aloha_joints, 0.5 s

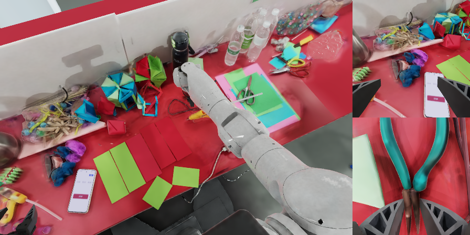R joints 136 75 -112 -34 113 -27 -67, 558 -316 15, 15 -22 -97, -89 39 -22, 20. L joints 104 -74 -140 -114 16 36 -83, 359 402 222, 74 -33 -59, -41 -91 0, 90. Camera 114 7 892, 39 -21 -90, -48 -88 0
[1.817, -1.290, -2.442, -1.982, 0.276, 0.626, -1.442, 1.00, 2.372, 1.316, -1.961, -0.598, 1.968, -0.465, -1.177, 0.22]

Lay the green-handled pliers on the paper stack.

[1.817, -1.290, -2.442, -1.982, 0.276, 0.626, -1.442, 1.00, 2.339, 1.256, -1.981, -0.802, 1.940, -0.509, -1.345, 0.00]
